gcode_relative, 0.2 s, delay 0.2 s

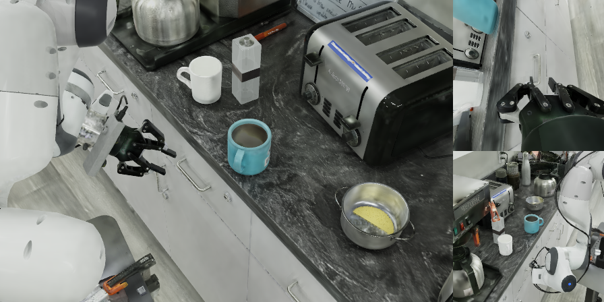R 340 368 -104, 72 -43 -54, -64 -12 -76, 46. Camera 79 -459 888, 30 60 -74, 89 -45 0

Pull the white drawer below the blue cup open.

G91 G1 X11.9 Y-7.8 Z-9.5 A0.0 B0.0 C0.0 S45.7
